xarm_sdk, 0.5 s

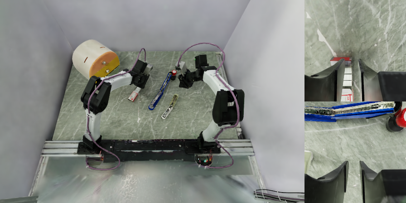R 367 -197 110, 31 62 -72, 90 -44 0, 19. L 412 46 30, 48 -27 -83, -49 -87 0, 21. Camera -185 -7 936, 46 -1 -89, -1 -100 1
right.set_servo_cartesian([366.6, -196.8, 109.6, 179.7, -43.7, 64.0])
right.set_gripper_position(190)
left.set_servo_cartesian([411.6, 45.9, 30.3, -179.7, -33.4, -29.8])
left.set_gripper_position(204)

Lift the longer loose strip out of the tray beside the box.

right.set_servo_cartesian([366.4, -196.8, 109.4, 179.8, -43.7, 63.9])
right.set_gripper_position(184)
left.set_servo_cartesian([414.3, 44.4, 49.9, -179.9, -36.0, -29.8])
left.set_gripper_position(208)
